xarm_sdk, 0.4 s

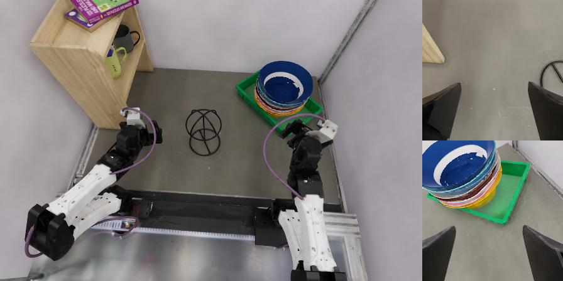R 273 -345 247, 93 -31 -20, -36 -89 -29, 86. L 289 236 153, 92 -3 -40, 3 -99 16, 86. Camera -164 -47 958, 47 3 -88, 7 -100 0
right.set_servo_cartesian([273.0, -345.0, 246.9, -124.5, -69.7, -75.7])
right.set_gripper_position(850)
left.set_servo_cartesian([289.4, 235.5, 152.6, 157.8, -64.7, 22.2])
left.set_gripper_position(850)

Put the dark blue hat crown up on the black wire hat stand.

right.set_servo_cartesian([293.8, -337.4, 249.7, -126.6, -57.3, -80.1])
right.set_gripper_position(741)
